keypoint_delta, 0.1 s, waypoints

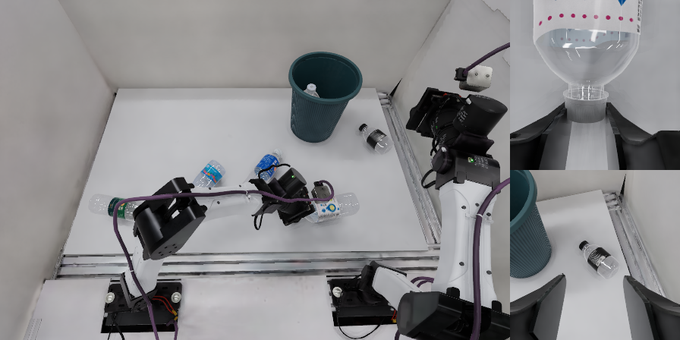R 411 501 465, 20 26 95, 98 2 -21, 50. L 133 823 336, 61 78 14, 25 -3 -97, 29. Camera 854, 0 86 52, 100 -1 0

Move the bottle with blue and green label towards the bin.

R501500500494501501503500500 L503502505492500539504498483
